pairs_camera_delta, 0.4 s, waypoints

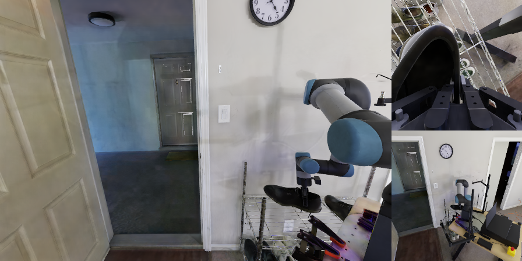R 663 435 945, 5 100 -1, -54 2 -84, 7. Camera 519, -4 -96 -27

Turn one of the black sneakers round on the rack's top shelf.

position x=-27 y=+11 z=+41 rotation rx=+1.4 ry=-28.6 rz=-8.7 grip=-6
